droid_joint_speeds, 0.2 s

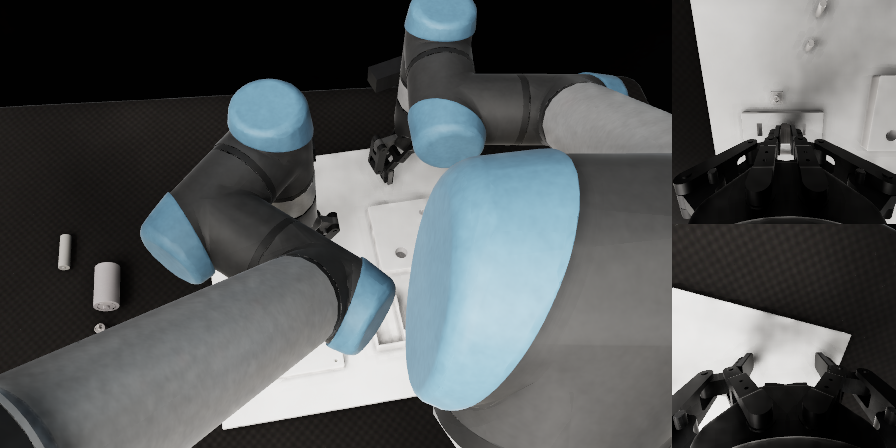R joints -181 -51 89 -128 -90 -25, 681 -129 15, 0 0 -100, 40 -92 0, 78. L joints -215 -68 112 -135 -90 -44, 520 48 44, 0 0 -100, 15 -99 0, 12. Camera 153 -8 760, 50 0 -87, -1 -100 0

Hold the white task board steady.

[0.00, 0.00, 0.00, 0.00, 0.00, 0.00, 0.09, 0.00, 0.02, 0.00, -0.02, 0.00, 0.00, 1.00]
